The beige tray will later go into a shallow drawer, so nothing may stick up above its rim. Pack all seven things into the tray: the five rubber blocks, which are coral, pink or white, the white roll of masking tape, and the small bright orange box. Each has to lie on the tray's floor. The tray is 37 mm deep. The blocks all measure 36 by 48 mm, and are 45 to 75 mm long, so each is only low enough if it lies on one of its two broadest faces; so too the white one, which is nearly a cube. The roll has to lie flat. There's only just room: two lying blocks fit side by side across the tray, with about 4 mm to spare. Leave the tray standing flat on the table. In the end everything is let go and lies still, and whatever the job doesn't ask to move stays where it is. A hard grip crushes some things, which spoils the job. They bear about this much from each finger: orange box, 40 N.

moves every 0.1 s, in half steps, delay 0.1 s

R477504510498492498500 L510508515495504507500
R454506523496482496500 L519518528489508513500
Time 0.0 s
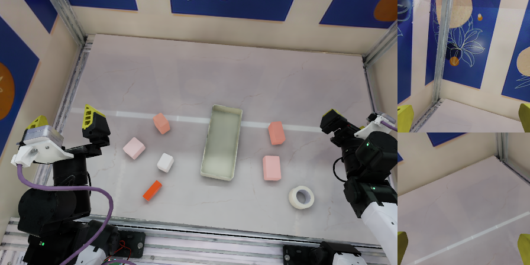C567 R609655326526536590589528463093 L435610310479483596597482518093

R427508533495472494500 L528526539484512518500
R415502539497468492500 L532528543482516522500
R418486540503468492500 L532522537486516522500
R416474543507466491500 L531518533488518519500
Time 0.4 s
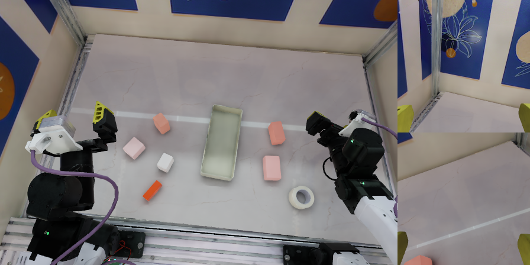C567 R599661329515542589593525472093 L438615315484491598598490515093

R412468543511466493500 L531518533488520519500
R408466543511464493500 L532518535488520519500
R404466542513464493494 L532518535488520519500
R404466540513464493494 L535516533490520519500
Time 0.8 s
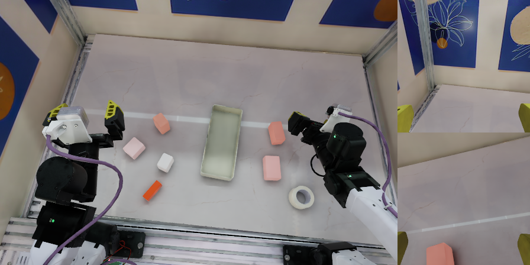C567 R586664333502545589597522487092 L442621321492499600600500508093

R401466536515464492500 L533510531492520519500
R401468532514464495500 L531508529492522519492
R398468528516464494500 L529508529494522517492
R400470526516464494500 L529504529493522515500
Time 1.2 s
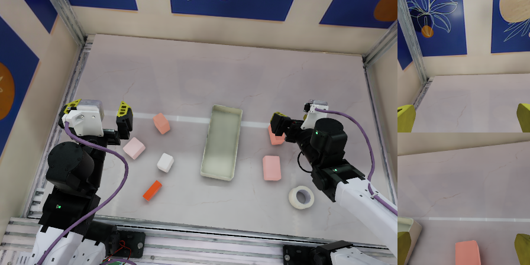C567 R572666335488547588598519503088 L446628326500509600600509499088

R398472520516464494492 L531504529495524515500
R397474516514464497492 L531502527495524515500
R397472514514466497500 L529504527495524513500
R397474512514466497495 L529502525497524512492
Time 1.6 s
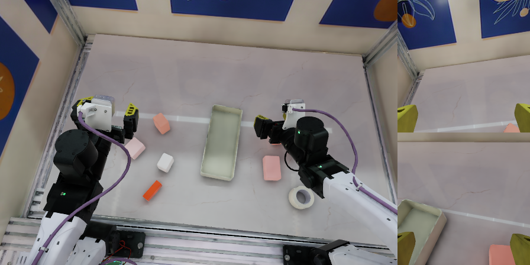C567 R558669336475548584597516520080 L449636330508520598598515489086

R396476508516466496495 L529506525495526513492
R396480504514466499500 L529504525497526510500
R398480500514466499500 L529508525497526510495
R395480498514466499500 L529512525497526508495
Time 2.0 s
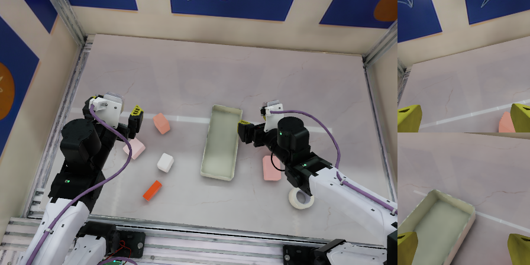C567 R544671334463550579593513535076 L453643334516529594596519477078

R397478496516466500500 L526510523497528508500
R397482490516466500493 L526508523499528506500
R398484486514466501493 L526506523499528506500
R398484484514466501500 L528508523499530506500
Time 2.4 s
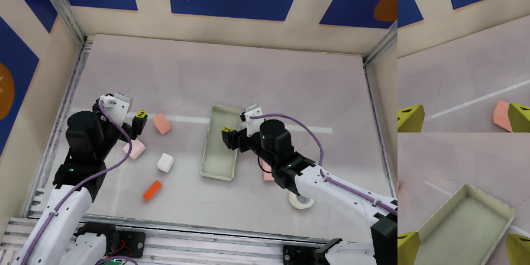C567 R532674331454550573587511548073 L455651336524537590592520467074

R398482482514466503500 L528512521498530504494
R397484478514466503500 L526514519498530502494
R401486476514466503500 L526516517500530502500
R401488472514466503500 L526514517500530500500
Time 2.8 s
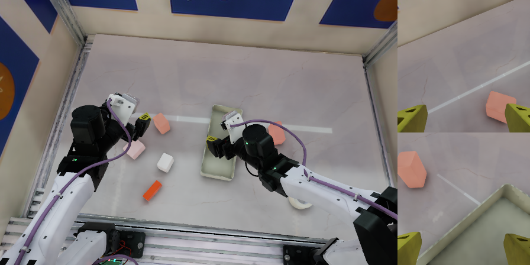C567 R517678326443552564578509562069 L458660338534546582587518454069

R402490468514466503500 L526512517502532498500
R404492465512466503500 L526510517502532496500
R404492461512466503500 L524512516501532494500
R405492459512466503500 L525514514501532494500
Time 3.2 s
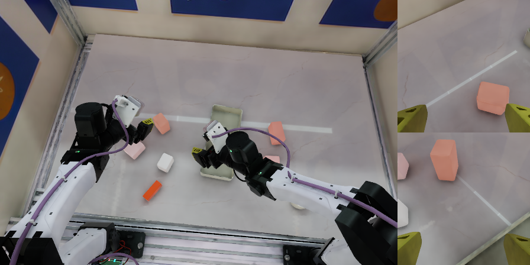C567 R505682319435553555567506574069 L460668338544552573581513443069

R407492457513468505500 L523514512503532492500
R431486473513476507500 L519498512507526493500
R439486476511478507500 L517496512507524493500
R444484480511480507500 L519494512509524491500
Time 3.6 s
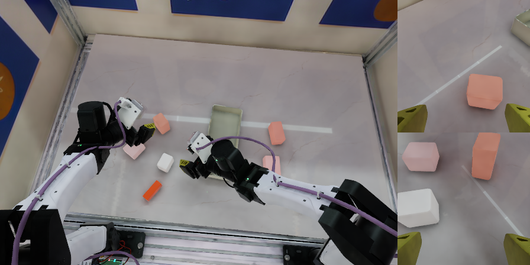C567 R496685312430554546558505582069 L462675337552555566575507435069

R441484478511480507500 L517500512507524491500
R441486476511480507500 L515502509505522491500
R452484483509484507500 L513492511507518493500
R457480488509486509500 L513488511507516493500
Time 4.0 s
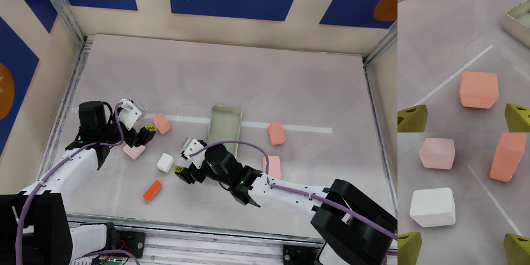C567 R491687307427555541551504586069 L464678337559555560570504428069

R459480492509486509500 L511490509507516491500
R459480490509486509500 L509494509505516491500
R459482490509486507500 L509498509505514491500
R459480488509488507500 L509496509505514491500
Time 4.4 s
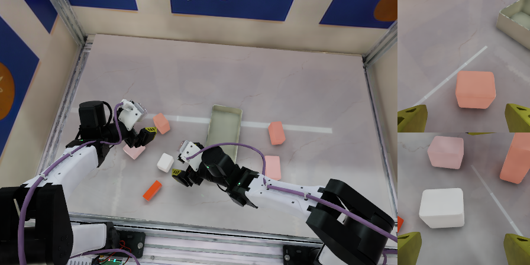C567 R489687305426555539548503587069 L464680337562554557566502425069

R459480488509488507500 L509494507505514491500
R465482491509488507500 L507492507505512493500
R470482497509490507500 L507488509507510493500
R474482501507492507500 L507486509508510495500
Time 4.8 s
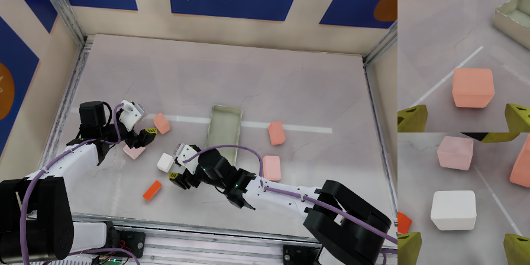C567 R486688303425554537546503589069 L465681336565553554564500423069

R474480501507494509500 L507486509508508495500
R474478503507494509500 L505486512506508495500
R474478503507494509500 L505486512506506495500
R478480500507494507500 L505488510506506495500
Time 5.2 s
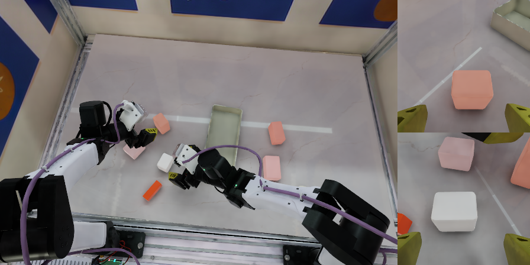C567 R486687304424554537545502589069 L465681337566552554563500422069

R484486500505496506500 L502492504
R492492499 L502496500
hold
hold
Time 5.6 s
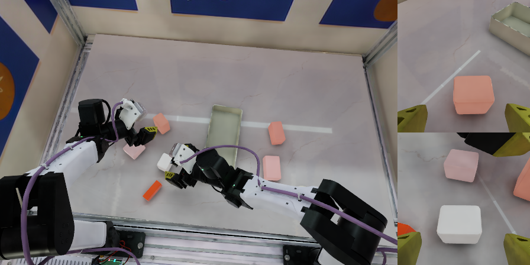C567 R483685304422550536543501590069 L466680338568550553561501421069

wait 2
R504502496 L502500496
R505502491 L505500491498498502500
R499508494 L507500487
R496514496 L508502483
R490520503 L513512489
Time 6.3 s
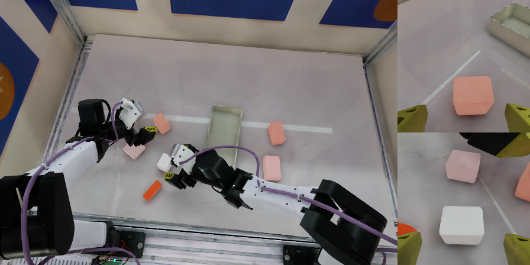C567 R482685303421550536542501591069 L466679338569550553561501421069

R489524507 L519522494
R487516509 L524532500
R487508511 L520542502494494503500
R491500509 L512544499490492503500
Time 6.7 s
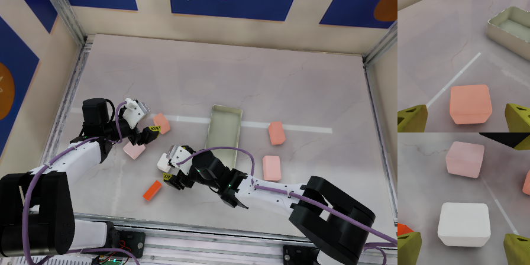C567 R481689303422551535542502591069 L468679338570548553559504419069

R491500509 L508536495490492503500
R493504507 L506528495492492501500
R493510507 L508532497492492501500
R495514507 L508538495490492501500
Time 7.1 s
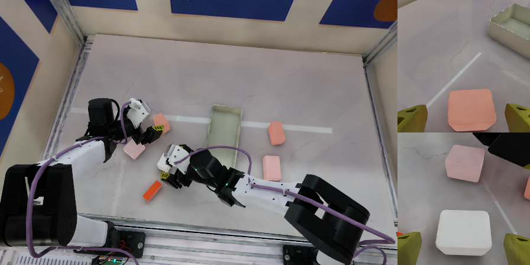C567 R479690304421550535541502591069 L471682340569548554560504420069

R497512506 L505538493490492503500
R497510508 L505536491490494503500
R495508509 L505536491492494503500
R495506509 L505538489490494501500
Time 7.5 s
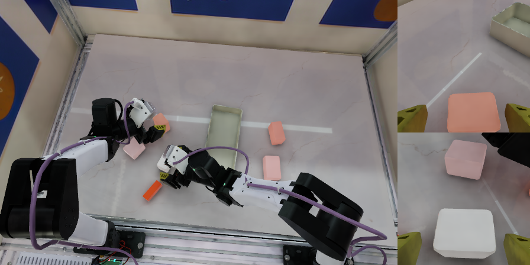C567 R478692304421551535541502591069 L472684341569548554560504420069

R497508506 L503536490490494501500
R497508506 L503534490490492503500
R499504506 L503530488490494503500
R501502506 L503528486490494503500
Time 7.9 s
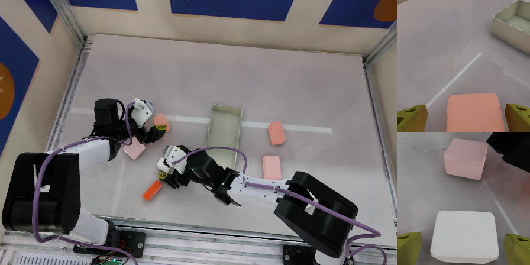C567 R477693305421551535541502591069 L473685342569548554560504420069

R503500506 L499528486490494503500
R503500506 L499528486490494501500
R503500506 L499528486490494501500
R502500504 L498526484490494503500
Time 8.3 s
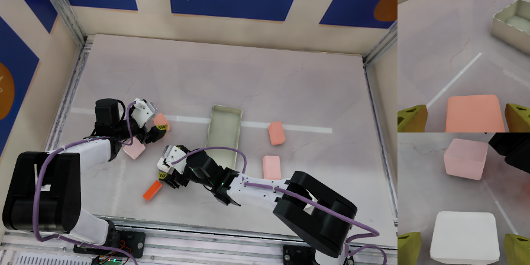C567 R477693305421550535541502591069 L473686342569548554560504420069

R502500504 L499522486492494503500
R502502504 L499514492494496503500
R502502504 L500506498
hold
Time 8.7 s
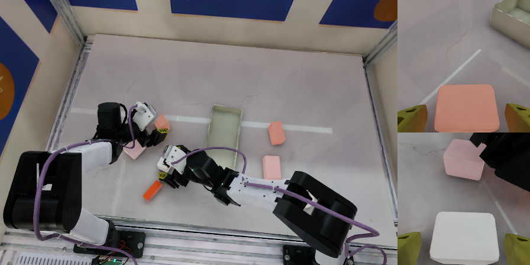C567 R477693305421550535541501591069 L473689340567551553562501421069

hold
hold
hold
hold
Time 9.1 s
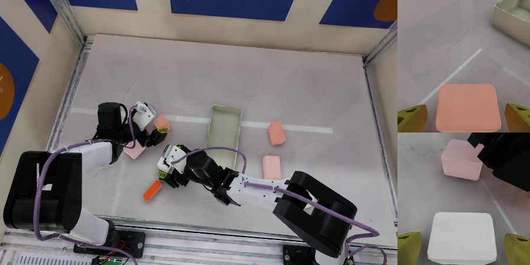C567 R477693305421550536542501591069 L473689340567551554562501422069

R500500500500500500461 L500498500500500498462
R500500500500500500461 L500498500500500498462
R500500500500500500480 L500498500500500500480
R500500498500500500485 L500498500502500500484
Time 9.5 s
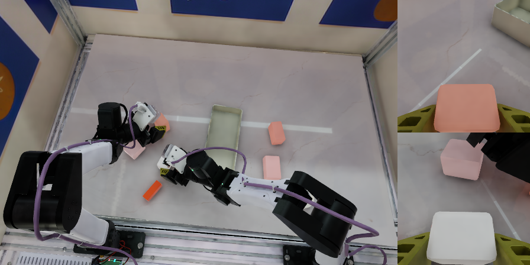C567 R477693306422550536543501590046 L473689340567551554562501422047

R500500498500500500485 L500498500502500500485
R500500498500500500486 L500498500502500500485
R498468500 L500460504506500499490
R496438502502500504490 L501422510510500499490
R498414500500500500490 L500394504502498500490
R504390498500500498490 L500372504496496500490
R510382495497498490490 L500400502480488502490
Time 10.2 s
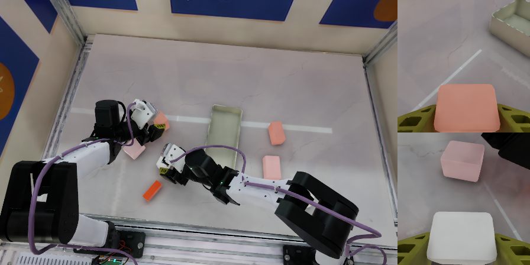C567 R476691306422552536543502590046 L473681340567551555563502422046

R515392492496496484490 L501446490464480504490
R529434487493494471490 L502492478448472507490
R544474479488494457490 L499506474444466508490
R562498474485492449490 L498498476449464509490
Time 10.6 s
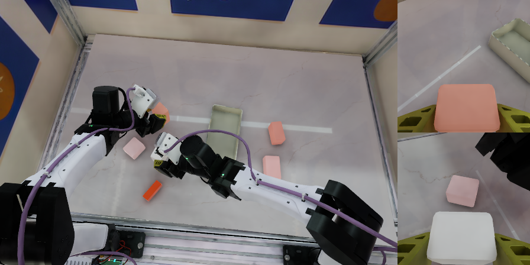C567 R475675307424555535542501591046 L474673341562559552568492427046

R575500470487490447490 L498488480453462509490
R589494465487490447490 L498486480453462509490
R599486464489490449490 L502488478453462509490
R606482459489488449490 L501494474453462509490
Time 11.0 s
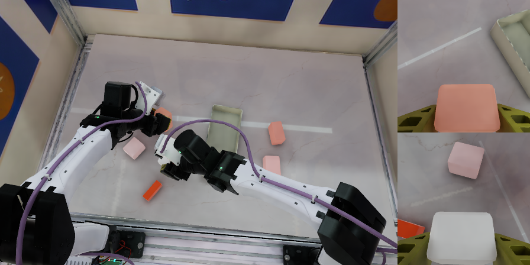C567 R481678303437573527539499592046 L476674338552573545579479442046

R614482458489488449490 L503506470451462509490
R622486458489488449490 L503516466447462511490
R630490457487490449490 L503520466447462511490
R605486465490492461490 L497512472461470510490
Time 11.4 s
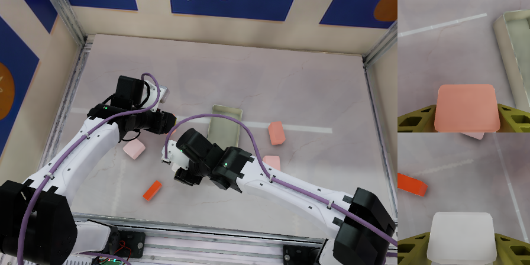C567 R492678298454586520534496594046 L479674334544583536587471460046

R605484465490492463490 L497510472463470510490
R609484461490490463490 L499510470461470510490
R597480466493492469490 L502506478467476509490
R607482463490492465490 L503508474465476510490
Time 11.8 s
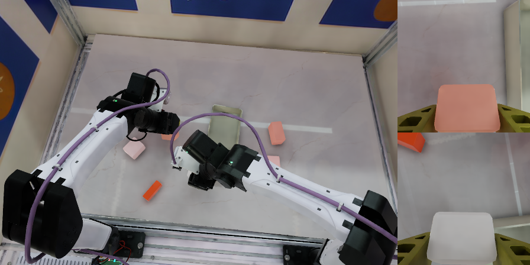C567 R502680295466593515531496595046 L480676331538589527592468476046

R616490458488492461490 L503512470461472510490
R607492461488492465490 L501508474467476509490
R614496456488492461490 L503510470463476510490
R624500449485490455490 L503512466459474510490
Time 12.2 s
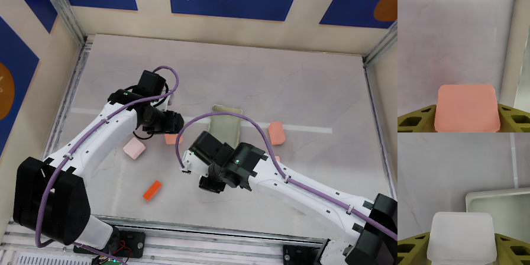C567 R511679292479597512527494596046 L483679328533593516594467492046

R614502452486492459490 L501508472465478510490
R623506445481492456490 L501512466463476512490
R631508443481492452490 L502512460459474512490
R619502446482492458490 L500508464463478510490
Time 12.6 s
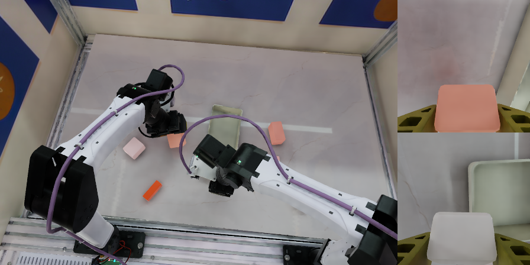C567 R520681289492599509524493597046 L485682326530595506595470507046

R621504446481490454490 L500512460459476510490
R625504445479490450490 L499514454453474511490
R625510445478490446490 L506516455447470509490
R623516445478488442490 L510518455443468510490
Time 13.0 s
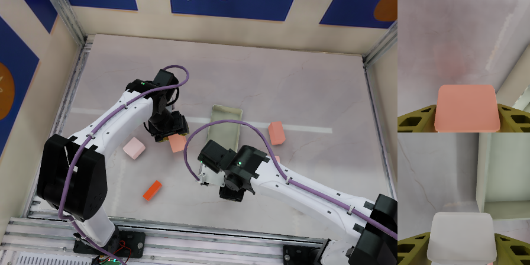C567 R530684286507600505520493598046 L486685324527596494594475523046

R615522448476488440490 L508518455441466510490
R610528451474488438490 L504514455443466510490
R596522454474490446490 L500504456452474507490
R588518455477490448490 L496502460454476507490
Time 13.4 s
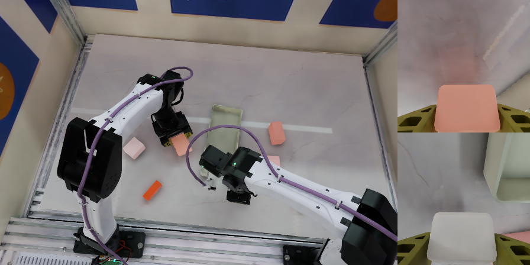C567 R537688284521598503517493598046 L488690323526594480590484539046

R580510456477490452490 L496500464456478506490
R576510456477490452490 L497504468456478506490
R570502457478492458490 L491500469462482506490
R566494459480494464490 L487496467468486505490
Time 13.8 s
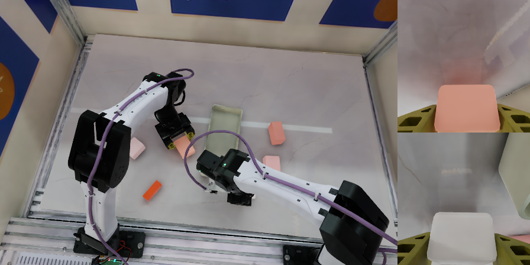C567 R540694283534594501514494599046 L490694321527591469586491550046

R562490462481496468490 L487494469474490505490
R562494462481496468490 L487498471476492504490
R562498462481496468490 L487504471476494504490
R562502462480496466490 L487506471476494504490
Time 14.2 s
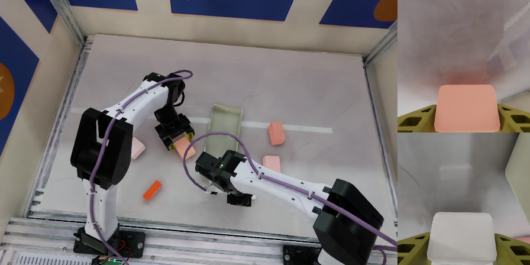C567 R541695283536593501512494599046 L490695320528590466584494554046

R562502462479498468490 L487502473478494504490
R562500462479498468490 L487500473480496504490
R562500462479498470490 L487500473480496504490
R562500462479500470490 L487500473480496504490
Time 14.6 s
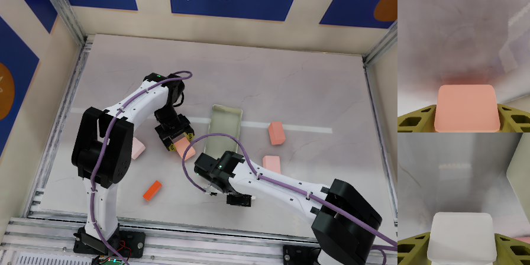C567 R541695283537593501511494599046 L490696320529589465584494555046

R562500462479500470490 L487500473480496504490
R562500462479500470490 L487500473480496504490
R562500462479500470490 L489500473482498504490
R562500462479498470490 L489498475484500506490
R562500462479500470490 L489498475487502507490
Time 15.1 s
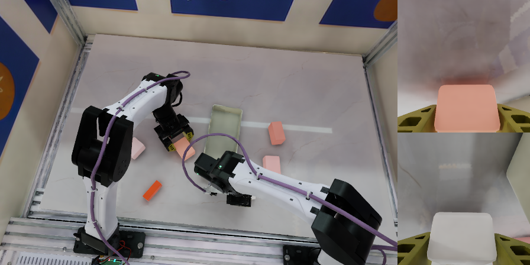C567 R541695283537593501511494599046 L490696320531588464582495556046

R562500462479500470490 L490498477487502507490
R562500462479500470490 L492496479489502507490
R562500462479498470490 L492496483492502505490
R562500462479498470490 L493494491
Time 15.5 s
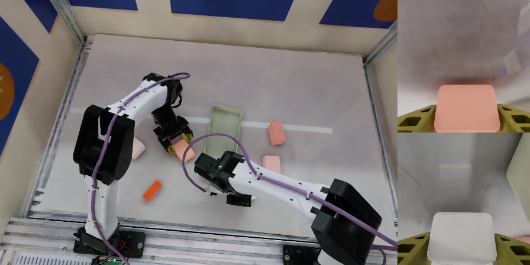C567 R541695283537593501511494599046 L489697318530586459582499557047

R564500461479500470490 L493494495
R564500461479500470490 L496494496
R562500462479498470490 L498494498
R562500462479498470490 L498494500
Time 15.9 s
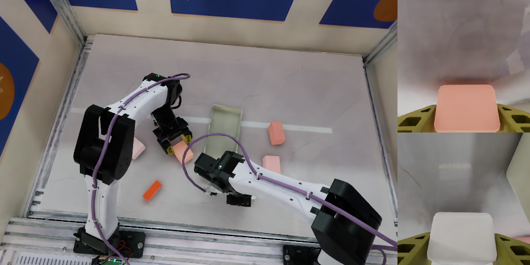C567 R541695283537593501511494599046 L488696317528586458582501557047

R564500461479500470490 L500496502
R562500462479500470490 L500496502
R562500462479500470490 L500494502
R553498469479500470490 L503494506
R544498474479500470490 L503494510
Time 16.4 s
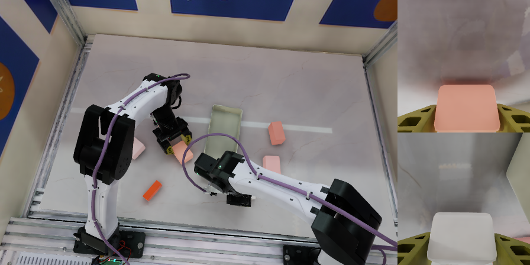C567 R541695283538593501511494599046 L488696317528586458582501557047

R538498478479500470490 L505494514
R530496481481500474490 L508496517
R528498483484500478490 L508500515
R526500483486500481490 L505508510
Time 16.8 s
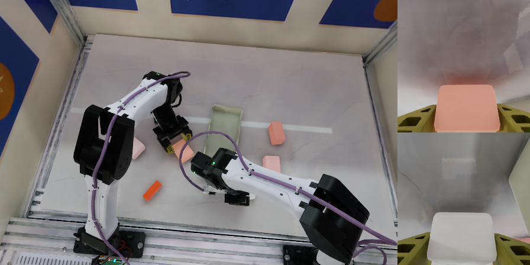C567 R540695283543590498511497599046 L489695318528587459582500557047

R526498483488500483520 L503512506498500500518
R526498483490500485520 L503512506498500500518
R528496483490500485514 L503512506498500500514
R532488481488500485500 L503512506
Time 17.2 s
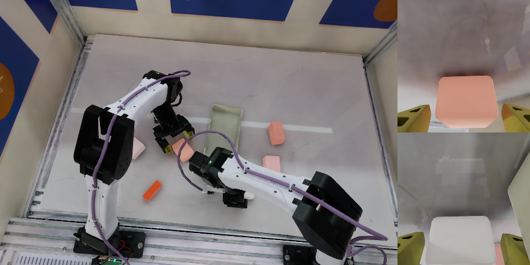C567 R539697284543590497511498599064 L489695319528587459582500557063

R534486478488498483500 L503512506
R534486478488498483500 L503512506
R534486478488500483500 L502510504
R534486478488498483500 L502506504
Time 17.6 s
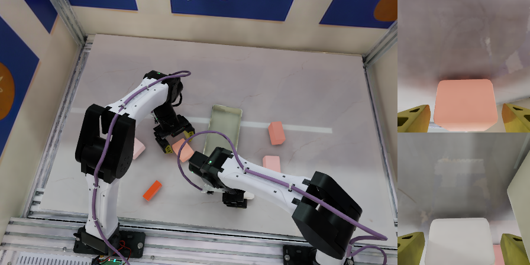C567 R539697284543590497511497599064 L489696319528586458582501557063

R532456479488498485500 L502468502
R528426481491498487500 L500434500
R523426486499514494500 L502430498508516499500
R521434490506528503500 L501436492516530496500
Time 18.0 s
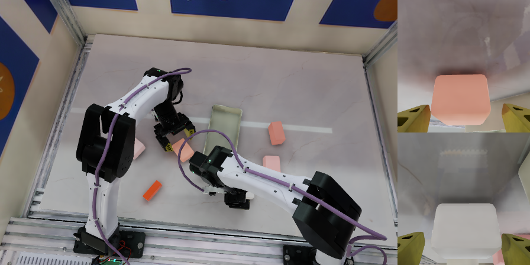C567 R541694283547588495511500599064 L489693320528587458582500557063

R523446488513540509500 L499446488522542496500
R517452486516548515500 L499450488528548495500
R517460484516554518500 L497446494533550493506
R516468482516556518500 L496446498537552492506
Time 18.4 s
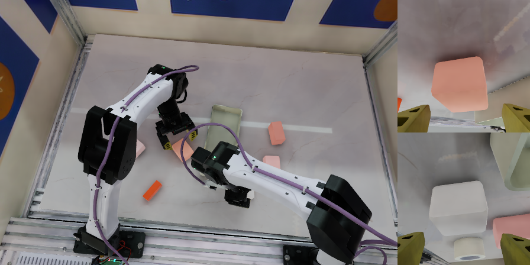C567 R542688283543590495525493596064 L490690319521589459591497540064

R512476483516556520500 L496450498537552492507
R505478487519556524500 L496460498535552492500
R501482490521558526500 L496472496535552492506
R497484494523558528500 L496480498535552492500
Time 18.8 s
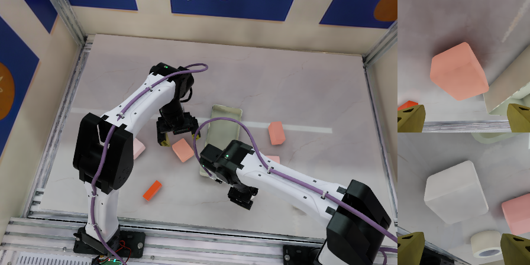C567 R544686282537593493548487587064 L490685318515593466598490516073

R495486494523558528500 L500482502537552490506
R494488497523558530500 L505482508541554488500
R494490499525558530500 L507484511543554488506
R492490501525558530500 L508486515545554487500
